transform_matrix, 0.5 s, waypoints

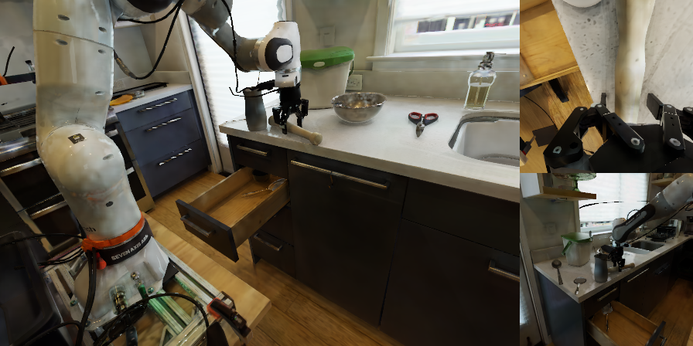R 638 -32 16, 0 0 -100, 95 -32 0, 65. Camera -89 -562 369, 61 61 -50, 65 -75 -13
matrix: 0.325 0.946 -0.004 0.638 0.946 -0.325 0.000 -0.032 -0.001 -0.004 -1.000 0.016; gripper: 0.065

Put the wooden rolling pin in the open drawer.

matrix: 0.327 0.945 -0.009 0.636 0.945 -0.328 -0.001 -0.031 -0.004 -0.008 -1.000 0.019; gripper: 0.064
